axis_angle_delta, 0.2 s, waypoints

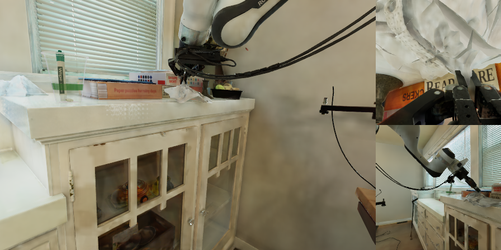R 743 -163 77, 41 -53 -74, 78 63 -2, 9. Camera 396 509 63, 42 -89 -20, -90 -44 6

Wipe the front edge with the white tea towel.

position: -0.6 -0.7 -2.0; rotation: 0.40 -0.61 0.68 1.2; gripper: 0.0
